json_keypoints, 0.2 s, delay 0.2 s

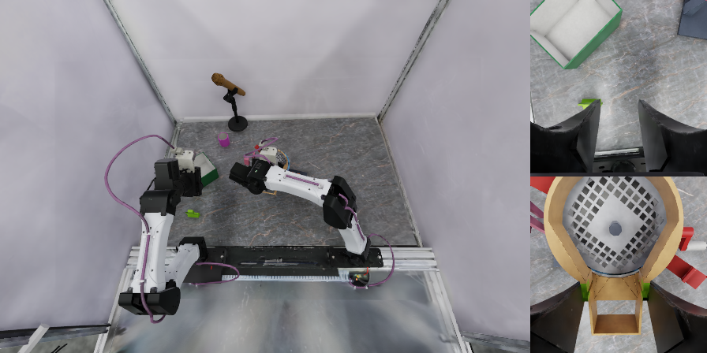R 288 21 169, 75 -26 -61, -27 -96 7, 66. L 216 296 236, 71 -6 -70, -9 -100 -1, 39. Camera -173 0 971, 50 5 -87, 1 -100 -5
{"right": {"points": [198.2, 52.4, 242.5, 299.8, 62.7, 166.2, 276.2, -19.9, 172.2]}, "left": {"points": [130.6, 304.0, 320.2, 213.3, 266.8, 236.1, 218.8, 326.0, 236.5]}}

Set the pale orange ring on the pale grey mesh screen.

{"right": {"points": [201.1, 52.6, 235.6, 296.8, 43.0, 160.5, 284.5, 0.1, 163.6]}, "left": {"points": [130.6, 303.9, 320.4, 213.1, 266.1, 236.3, 218.8, 326.1, 236.5]}}
